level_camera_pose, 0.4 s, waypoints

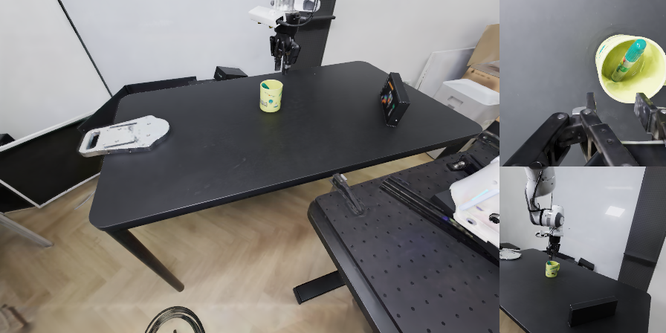R 107 299 740, -3 100 -4, -48 2 88, 44. Camera 457, -1 73 68, 100 2 0
R527575435497600496452502588044

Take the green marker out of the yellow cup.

R520578438499600499457501590036
